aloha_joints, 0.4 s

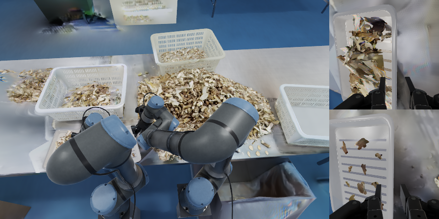R joints -47 -97 -131 -29 112 29, 364 85 86, -11 41 -90, 24 -87 -43, 28. L joints -55 -92 -146 -10 115 43, 339 426 79, 3 54 -84, -5 -84 -54, 28. Camera -137 -44 1069, 57 -4 -82, -7 -100 0
[-0.964, -1.602, -2.554, -0.169, 2.010, 0.743, 0.32, -0.827, -1.701, -2.279, -0.512, 1.962, 0.508, 0.32]

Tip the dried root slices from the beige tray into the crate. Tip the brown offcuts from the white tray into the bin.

[-0.880, -1.757, -2.590, 0.056, 1.975, 0.827, 0.32, -0.768, -1.793, -2.333, -0.349, 1.937, 0.577, 0.32]
